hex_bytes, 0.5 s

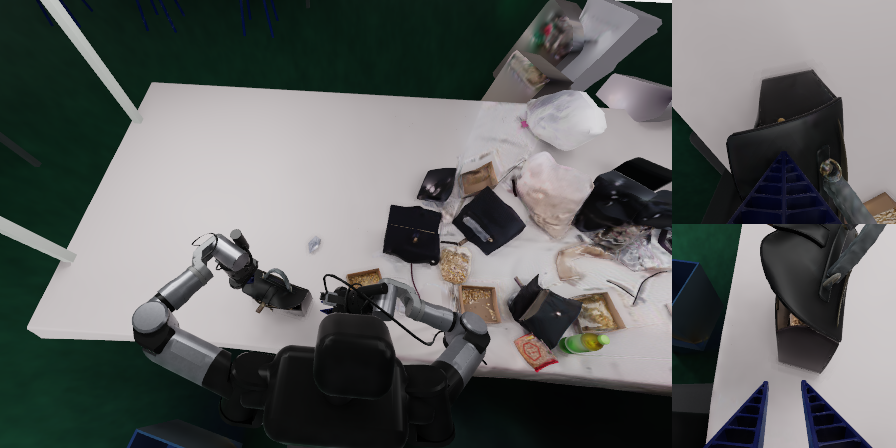R -38 1151 252, -76 64 5, 7 0 100, 30. L -312 1148 345, 0 100 0, 51 0 86, 0. Camera 1338, 1 89 46, 100 -1 0

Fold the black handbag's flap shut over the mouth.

800800800800800800B517F174E986800800800FFF
